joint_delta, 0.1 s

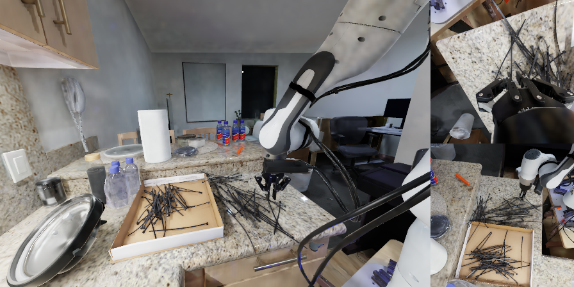R joints -7 -8 7 -159 2 151 26, 384 -8 57, 0 1 -100, 47 88 1, 20. Camera 7 420 416, 87 -43 -25, -45 -89 -3

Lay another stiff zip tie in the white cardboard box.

R496527500506493517502501
